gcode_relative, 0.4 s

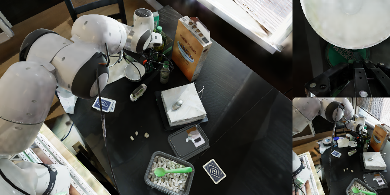R 703 140 26, 0 0 -100, -2 100 0, 0. Camera 233 -298 901, 33 29 -90, 66 -75 -1

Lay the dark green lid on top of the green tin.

G91 G1 X0.2 Y0.1 Z-8.5
